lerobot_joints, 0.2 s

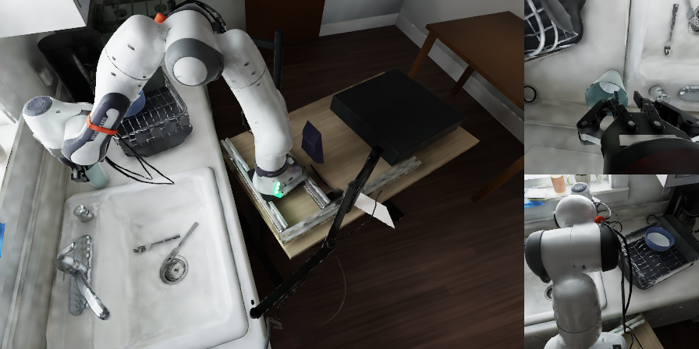R joints -23 21 1 -112 -9 143 -1, 606 -261 111, 14 -15 -98, 23 97 -11, 42. Camera 336 534 922, -28 -49 -82, -87 49 0
{"j1.pos": -23.0, "j2.pos": 21.1, "j3.pos": 0.9, "j4.pos": -112.1, "j5.pos": -8.8, "j6.pos": 143.2, "j7.pos": -1.4, "grip.pos": 48}

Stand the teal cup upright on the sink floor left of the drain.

{"j1.pos": -22.5, "j2.pos": 20.9, "j3.pos": 0.5, "j4.pos": -112.5, "j5.pos": -9.1, "j6.pos": 143.7, "j7.pos": -0.7, "grip.pos": 2}
